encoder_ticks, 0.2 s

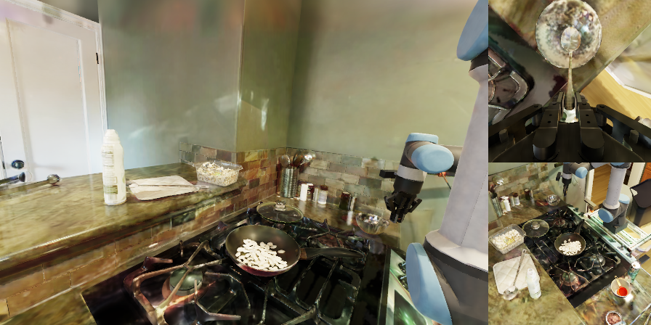R joints -260 -91 127 -131 -87 -35, 220 -399 122, 6 -7 -100, -71 -71 1, 15. Camera 258 483 414, 60 -78 -19, -78 -62 7
-908,1017,3490,561,1055,1654,15

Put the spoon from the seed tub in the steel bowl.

-908,1034,3503,534,1055,1654,0
